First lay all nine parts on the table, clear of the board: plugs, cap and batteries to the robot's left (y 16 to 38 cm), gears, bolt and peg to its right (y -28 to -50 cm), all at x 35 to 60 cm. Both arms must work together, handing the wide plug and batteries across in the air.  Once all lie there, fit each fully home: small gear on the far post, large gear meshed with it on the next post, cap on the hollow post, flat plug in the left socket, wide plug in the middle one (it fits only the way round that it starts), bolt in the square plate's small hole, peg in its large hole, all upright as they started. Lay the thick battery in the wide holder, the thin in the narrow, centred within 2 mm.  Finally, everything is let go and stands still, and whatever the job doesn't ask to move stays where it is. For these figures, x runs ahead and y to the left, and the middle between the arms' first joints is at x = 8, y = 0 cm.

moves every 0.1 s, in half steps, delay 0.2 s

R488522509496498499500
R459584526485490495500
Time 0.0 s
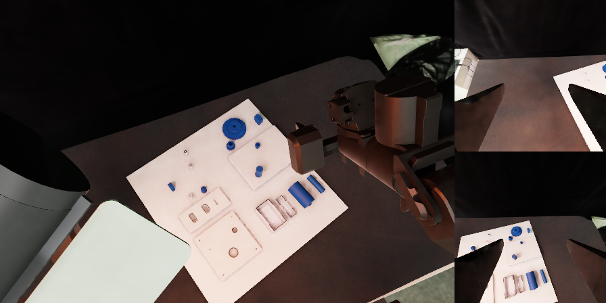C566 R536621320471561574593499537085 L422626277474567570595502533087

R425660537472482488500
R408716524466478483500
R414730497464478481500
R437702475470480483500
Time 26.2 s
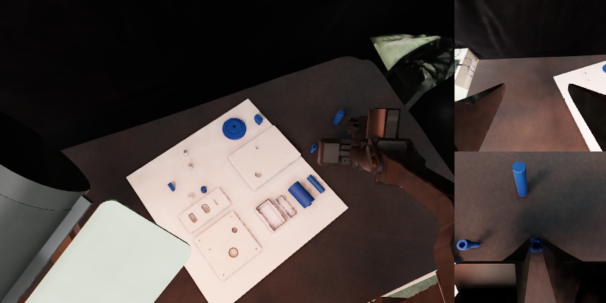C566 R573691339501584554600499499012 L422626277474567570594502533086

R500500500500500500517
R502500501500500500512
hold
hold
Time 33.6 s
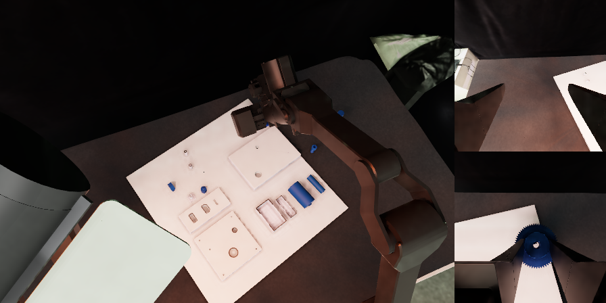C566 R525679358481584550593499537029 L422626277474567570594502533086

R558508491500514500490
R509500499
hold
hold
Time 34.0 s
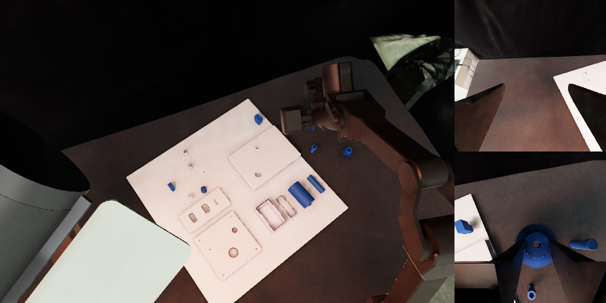C566 R549682357491584553598499519029 L422626277474567570594502533086

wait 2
R500510500
R500518500
R499524497
R498524499
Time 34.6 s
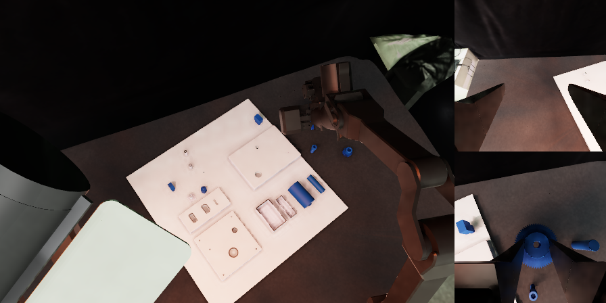C566 R548682358491584553598499520029 L422626277474567570594502533086

R501516498
R501514498
R500516500
R500514500
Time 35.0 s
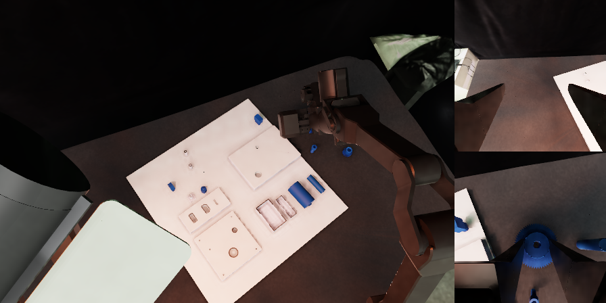C566 R548686357491584553598499520029 L422626277474567570594502533086

R500516500
R500516500
R501516498
R500510500
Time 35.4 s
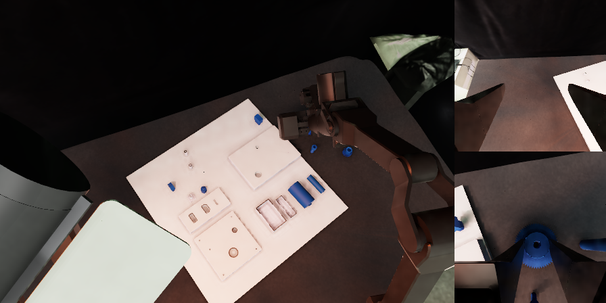C566 R548689357490584553598499520029 L422626277474567570594502533086

R500508500
R500506500
R501506498
R501506498
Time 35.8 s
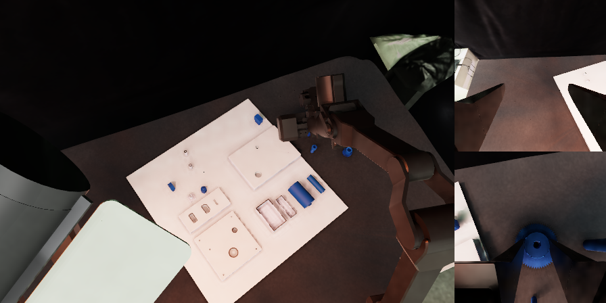C566 R548691358490584553598499520029 L422626277474567570594502533086

hold
hold
R500502500500500500514
R500500500500500500514
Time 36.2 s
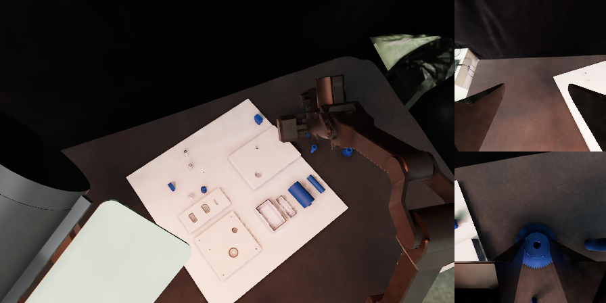C566 R548691357490584553598499520029 L422626277474567570594502533086

R501502498500500500512
hold
hold
hold
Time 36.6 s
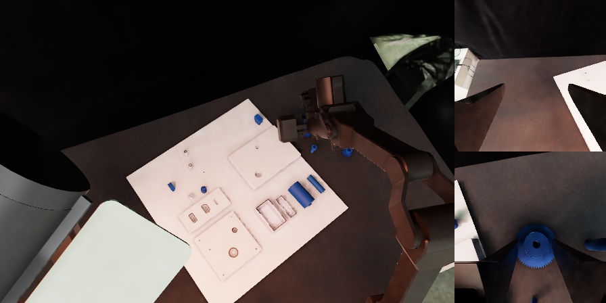C566 R548691357490584553598499520044 L422626277474567570594502533086

hold
R500490500
R502480501
R500474500500500500505
R499474502500500500505
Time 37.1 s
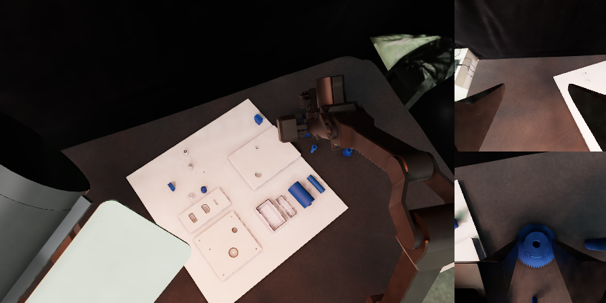C566 R548691357490584553598499520044 L422626277474567570594502533086

R499484502500500500505
R499492502
hold
R499496502
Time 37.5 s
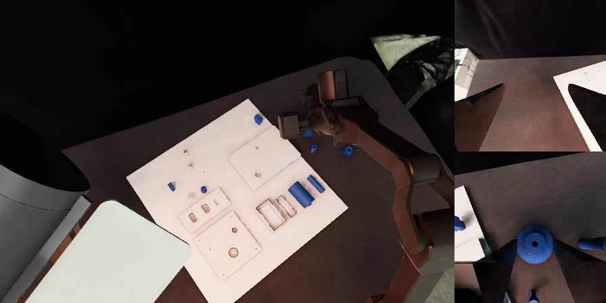C566 R548687357491585552598499519048 L422626277474567570594502533086

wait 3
R497496497502498501500
R496490482504494501500
R494482464503488503500
R492478444505482504500
R488476428507478505500
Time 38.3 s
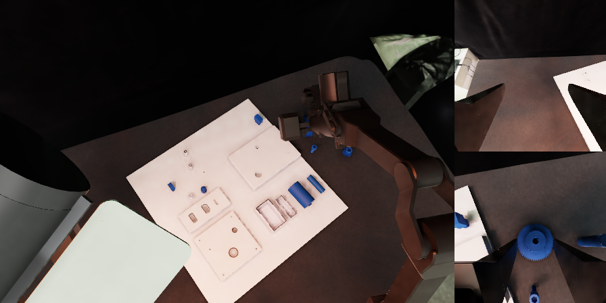C566 R548686355489584553598499521048 L422626277474567570594502533086

R491478414509474505500
R490482403509472505500
R489490396511472506500
R489496394511472504500
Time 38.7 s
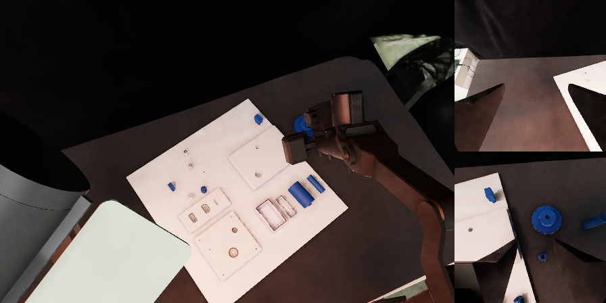C566 R546681340478581555593501536048 L422626277474567570594502533086

R489502396511472504500
R488510402511474504500
R489514413511476504500
R492516429511480504500
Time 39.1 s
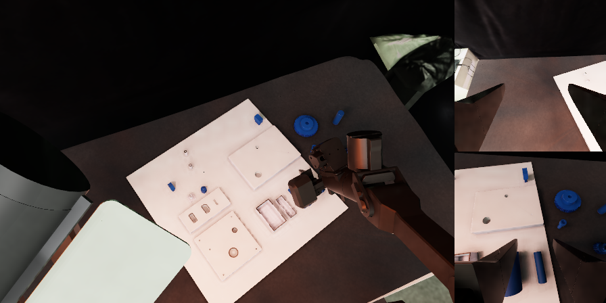C566 R544680320464575555584501554048 L422626277474567570594502533086

R495512449509486503500
R496508469506492502500
R498504487
hold
